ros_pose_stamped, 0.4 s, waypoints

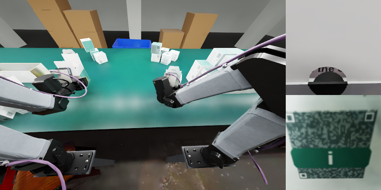R 375 -222 113, 80 -57 -22, -53 -82 22, 81. L 411 395 133, 98 13 -17, 13 -99 -1, 81. Camera -12 -5 466, 64 -4 -76, -4 -100 2
right_pose: {position: {x: 0.3746, y: -0.2220, z: 0.1132}, orientation: {x: 0.764, y: -0.153, z: 0.572, w: 0.256}}
right_gripper: {position: 0.0813}
left_pose: {position: {x: 0.4115, y: 0.3953, z: 0.1335}, orientation: {x: -0.764, y: -0.045, z: -0.643, w: 0.046}}
left_gripper: {position: 0.0806}

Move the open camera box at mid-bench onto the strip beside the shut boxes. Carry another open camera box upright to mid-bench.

right_pose: {position: {x: 0.3313, y: -0.2676, z: 0.1665}, orientation: {x: 0.726, y: -0.217, z: 0.618, w: 0.209}}
right_gripper: {position: 0.0756}
left_pose: {position: {x: 0.4281, y: 0.3495, z: 0.1532}, orientation: {x: -0.754, y: -0.041, z: -0.655, w: 0.035}}
left_gripper: {position: 0.0752}
